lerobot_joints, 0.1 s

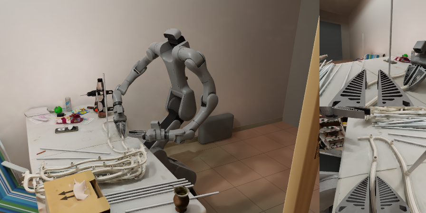R joints -92 -61 -17 -106 17 -7 40, 198 -150 19, 23 67 -71, 94 -33 0, 15. L joints 102 11 2 -83 -9 -38 -43, 234 49 122, 71 -70 -4, -71 -71 0, 32. Base. Camera 1039 1577 941, -53 -78 -34, -83 56 0
{"right_j1.pos": -91.6, "right_j2.pos": -60.8, "right_j3.pos": -17.2, "right_j4.pos": -106.0, "right_j5.pos": 17.0, "right_j6.pos": -7.2, "right_j7.pos": 40.2, "right_grip.pos": 13, "left_j1.pos": 102.2, "left_j2.pos": 11.4, "left_j3.pos": 2.0, "left_j4.pos": -83.0, "left_j5.pos": -9.3, "left_j6.pos": -38.0, "left_j7.pos": -43.0, "left_grip.pos": 27, "forward.pos": 0.0, "left.pos": 0.0, "turn_left.pos": 0.0}

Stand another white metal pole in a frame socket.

{"right_j1.pos": -91.6, "right_j2.pos": -60.8, "right_j3.pos": -17.2, "right_j4.pos": -106.0, "right_j5.pos": 17.0, "right_j6.pos": -7.2, "right_j7.pos": 40.2, "right_grip.pos": 7, "left_j1.pos": 105.2, "left_j2.pos": 15.5, "left_j3.pos": -0.8, "left_j4.pos": -84.9, "left_j5.pos": -15.2, "left_j6.pos": -38.2, "left_j7.pos": -45.3, "left_grip.pos": 29, "forward.pos": -0.1, "left.pos": 0.1, "turn_left.pos": 0.0}
